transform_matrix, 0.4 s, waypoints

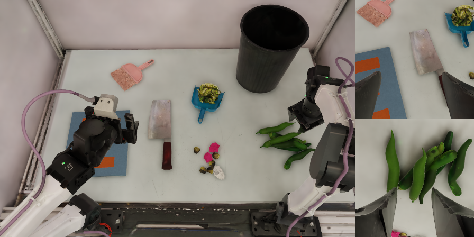R 314 -383 106, 15 -24 -96, -91 -40 -4, 46. L 256 196 227, 92 -23 -32, -23 -97 6, 83. Camera -174 6 968, 51 3 -86, 2 -100 -2
right matrix: 0.379 -0.914 0.145 0.314 -0.883 -0.404 -0.240 -0.383 0.278 -0.037 -0.960 0.106; gripper: 0.046
left matrix: 0.321 -0.226 0.920 0.256 -0.018 -0.972 -0.233 0.196 0.947 0.058 -0.316 0.227; gripper: 0.083

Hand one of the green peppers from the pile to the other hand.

right matrix: 0.152 -0.988 0.029 0.314 -0.956 -0.155 -0.248 -0.392 0.250 0.010 -0.968 0.090
left matrix: 0.320 -0.226 0.920 0.256 -0.018 -0.972 -0.233 0.196 0.947 0.059 -0.316 0.227
